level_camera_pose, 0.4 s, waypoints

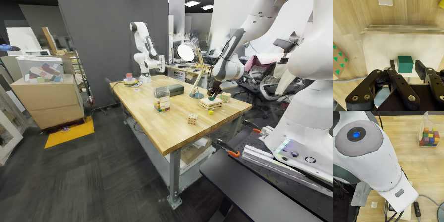R 362 380 877, -10 97 24, -92 0 -38, 44. Camera 461, -1 49 87, 100 3 0
R591595469490597524408500462044

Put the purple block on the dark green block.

R584584464493598516408500461044
